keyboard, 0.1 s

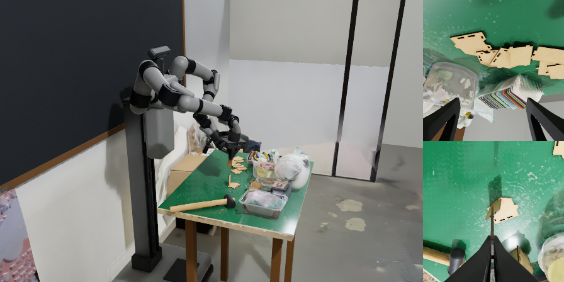R 93 690 1660, -12 99 -1, 86 12 49, 2. L 91 734 1851, 62 78 -5, -12 16 98, 66. Camera 832, 0 34 94, 100 0 0

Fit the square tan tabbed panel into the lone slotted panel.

R> s2 q2 x2 L> d2 f2 w5 q1 j2
